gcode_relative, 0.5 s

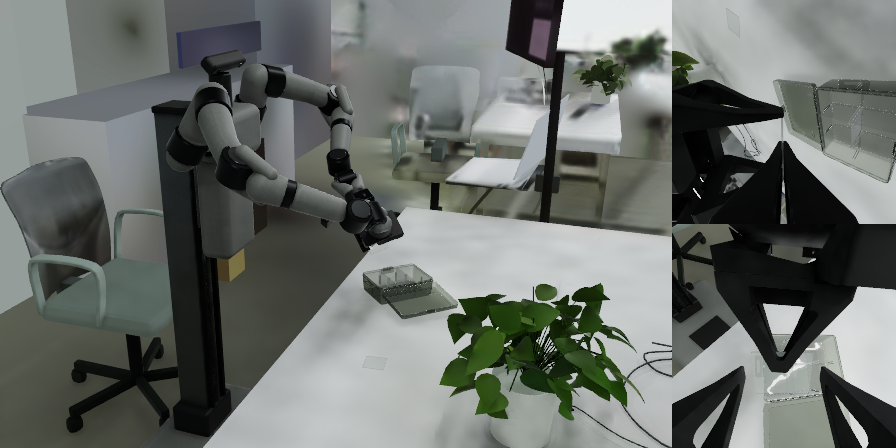R 439 -53 172, -29 67 -68, 75 60 27, 66. L 425 -40 174, 53 -47 -71, -29 68 -67, 1. Camera 904 -1660 829, -32 88 -34, 94 34 0

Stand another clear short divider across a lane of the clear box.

T1 G91 G1 X5.4 Y-13.9 Z13.7 A-0.1 B0.1 C-0.2 S68.4
T2 G91 G1 X0.0 Y0.0 Z0.0 A0.0 B0.0 C0.0 S0.0
